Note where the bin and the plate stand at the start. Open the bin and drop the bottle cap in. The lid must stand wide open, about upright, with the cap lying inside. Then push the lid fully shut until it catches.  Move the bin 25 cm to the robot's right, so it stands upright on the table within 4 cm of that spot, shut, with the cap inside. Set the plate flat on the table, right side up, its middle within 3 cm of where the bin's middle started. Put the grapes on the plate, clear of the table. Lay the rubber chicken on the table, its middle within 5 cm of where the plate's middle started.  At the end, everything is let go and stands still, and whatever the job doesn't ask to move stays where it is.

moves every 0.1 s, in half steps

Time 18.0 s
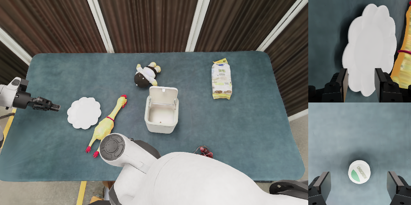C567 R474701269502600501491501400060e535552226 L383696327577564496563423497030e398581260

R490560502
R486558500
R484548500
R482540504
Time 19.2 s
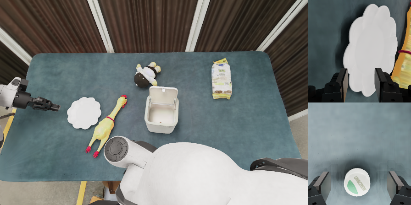C567 R473709269500600501491501400060e532556232 L383696327577564496564423497030e398581260

R488516506498500502460
R494510504498500500460
R498502502500500500460
R500496502502500500460
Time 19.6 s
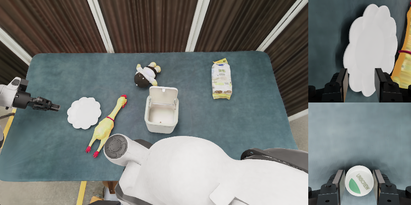C567 R472711270500600499490499400029e531558235 L383696327577564496564423497030e398581260

R502492498502500500469
R502494494500500500472
R504494496500500500472
R506494498500500500472
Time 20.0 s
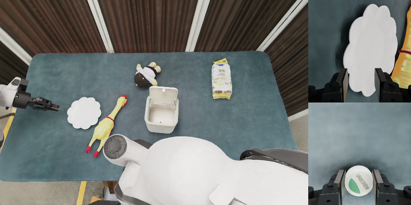C567 R471711270500600500491500400028e531558234 L383696327577564496564423497030e398581260

R506494498
R506494498
R506494498
R506494498
R506478498
R506462498
R504440498
R508424498
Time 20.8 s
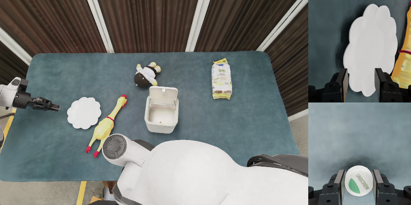C567 R471707270499600500490500401028e532556232 L383696327577564496564423497030e398581260

R510426498
R512432498
R512456496
R510478494
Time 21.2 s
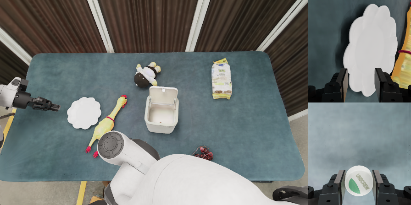C567 R471697270499600501490501401028e536551224 L383696327577564496564423497030e398581260

R508494494
R506502494
R504502494
R502502496
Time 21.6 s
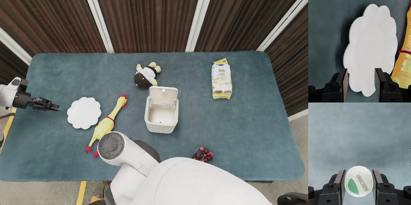C567 R472697270500600501490501400028e536551222 L383696327577564496564423497030e398581260

hold
hold
hold
hold
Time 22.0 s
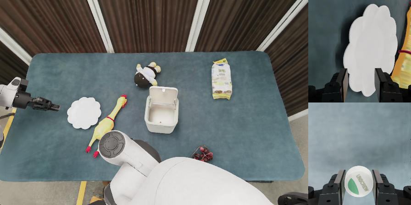C567 R473697269500600500491500400028e537551222 L383696327577564496564423497030e398581260

hold
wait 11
R504482506
R510464514
R521426526
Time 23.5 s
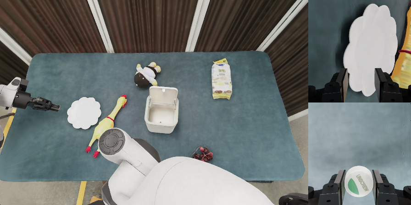C567 R472695270499600498490498400028e537550221 L383697327577564496564423497030e398581260

R531394537
R543366547506500498490
R551350551508500498490
R561356559508500498490
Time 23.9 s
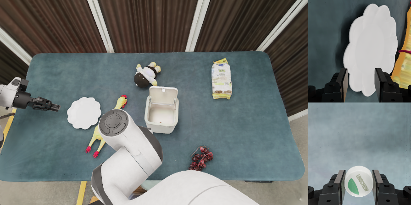C567 R477678277499600497491497400028e541546210 L383697327577564496564423497030e398581260

R569370567508500498490
R573404570506500498490
R574436572
R567460571
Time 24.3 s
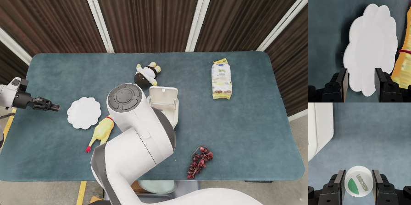C567 R486663287500600500491499400028e545545200 L383697327577564496564423497030e398581260

R566480573
R566490575
R566498579
R547504561
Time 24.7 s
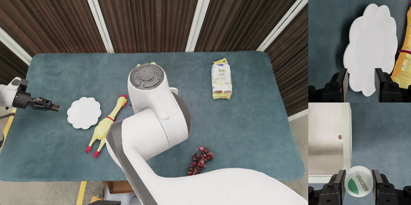C567 R496660297498600499490499400028e546545202 L383697327577564496564423497030e398581260

R547508561
R543508559
R545506561502498494490
R537504549502498494490
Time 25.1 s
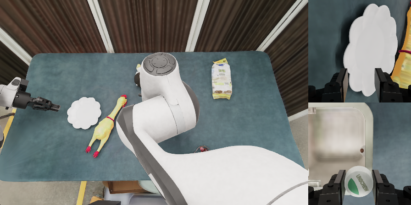C567 R501661304497600499490499401028e547545207 L383697327577564496564423497030e398581260

R535510543502498494490
R531514537502498494490
R529516533502498494490
R525514529502498494490
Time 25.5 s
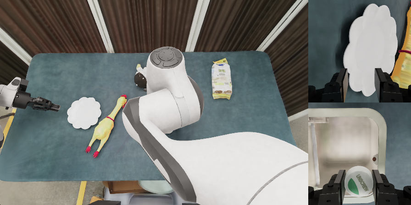C567 R504662308497600498490498401028e547546210 L383697327577564496564423497030e398581260

R521516526504498494490
R516518524504498494490
R514520522504498494490
R514522522506498494490
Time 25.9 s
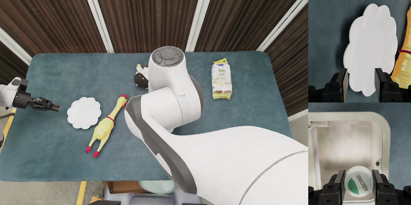C567 R505664308498600497490497401028e547546212 L383697327577564496564423497030e398581260

R512522522506498494490
R512520522506498494490
R512518520506500496490
R512514520506500496520
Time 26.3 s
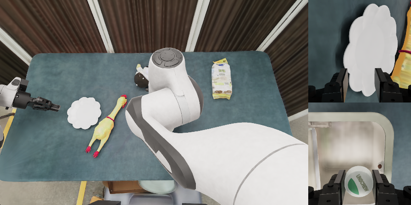C567 R505666309498600497490497401028e547546214 L383697327577564496564423497030e398581260

R512510518506500496520
R510508518506500496520
R510506518506498494515
R510506518508498494500
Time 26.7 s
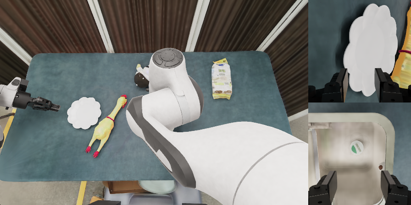C567 R506666309498600497491497400048e547546214 L383697327577564496564423497030e398581260

R510506518506498496500
R508506514506500496500
R504506508
R502504504
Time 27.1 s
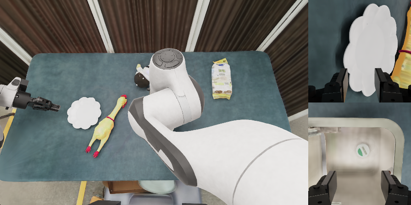C567 R507667311500600500492500400048e547547215 L383697327577564496564423497030e398581260

hold
R496500498
R496498498
R496498496
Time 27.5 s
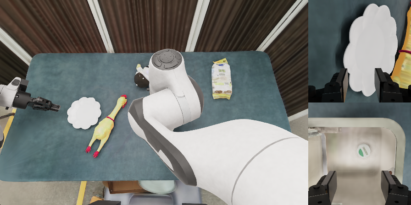C567 R507667311500600500491500400048e547547215 L383697327577564496564423497030e398581260

R498498498
hold
hold
hold
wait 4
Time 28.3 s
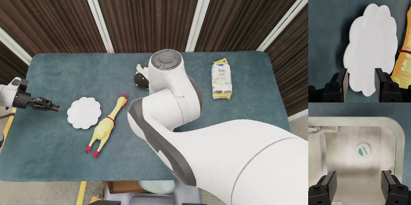C567 R507667311500600500491500400048e547547215 L383697327577564496564423497030e398581260

R500476502500500500460
R502452506500500500460
R502416514500500500460
R504386518498500500467
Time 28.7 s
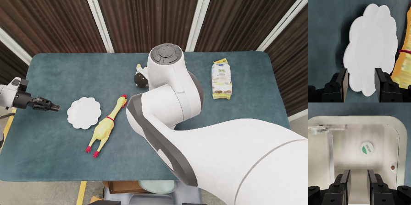C567 R507662314501600501490501400013e547546214 L383697327577564496564423497030e398581260

R507382536498500500481
R507390550498498502493
R507426568
R508458582494496502500
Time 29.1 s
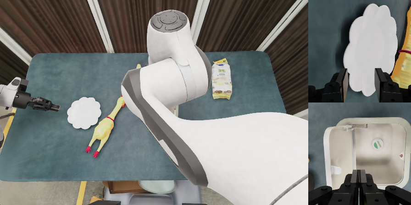C567 R508645321501600503489503401001e548546213 L383697327577564496564423497030e398581260

R508486584492496502500
R506508590492496502499
R506518594492496502499
R506534576492496502499
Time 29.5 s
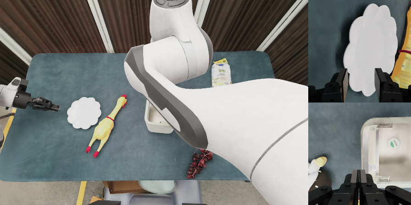C567 R509644333501600503488503401001e548549222 L383697327577564496564423497030e398581260

R505546558492494502499
R503554526492494500499
R500556504494494500499
R495540472498494502499
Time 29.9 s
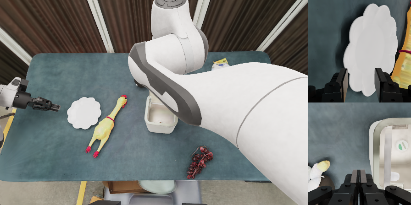C567 R509652338501600500489500401001e548552230 L383697327577564496564423497030e398581260

R493524448
R490512420
R490502398
R492502386
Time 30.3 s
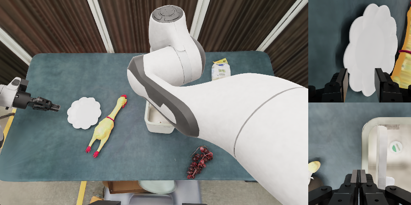C567 R508655331502600500491500400001e547550226 L383697327577564496564423497030e398581260

R491506378
R492522384
R494536392
R494546408498504504499
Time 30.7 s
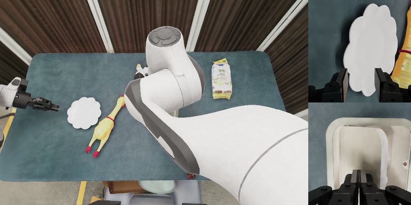C567 R507658318502600501492501400001e547547216 L383697327577564496564423497030e398581260

R494552422498504506499
R495554436498504506499
R495554448498504506499
R495546458498504506499
